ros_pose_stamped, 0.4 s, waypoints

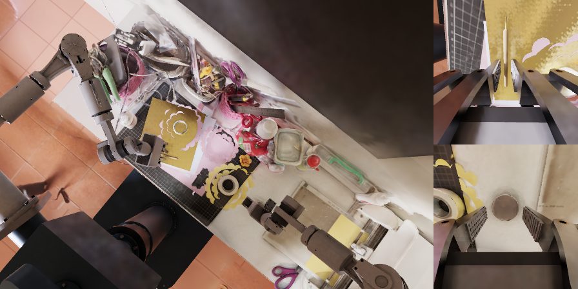R 322 -267 55, 0 0 -100, 1 -100 0, 60. L 262 111 27, 4 -10 -99, 91 40 0, 18. Camera 341 -69 1247, 6 5 -100, 63 -77 0
right_pose: {position: {x: 0.3220, y: -0.2665, z: 0.0550}, orientation: {x: -1.000, y: -0.005, z: -0.001, w: 0.002}}
right_gripper: {position: 0.0604}
left_pose: {position: {x: 0.2616, y: 0.1112, z: 0.0267}, orientation: {x: 0.545, y: 0.836, z: -0.033, w: 0.046}}
left_gripper: {position: 0.0176}

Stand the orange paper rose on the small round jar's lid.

right_pose: {position: {x: 0.3220, y: -0.2666, z: 0.0550}, orientation: {x: -1.000, y: -0.005, z: -0.001, w: 0.002}}
right_gripper: {position: 0.0601}
left_pose: {position: {x: 0.2632, y: 0.1102, z: 0.0758}, orientation: {x: 0.544, y: 0.837, z: -0.033, w: 0.044}}
left_gripper: {position: 0.0196}
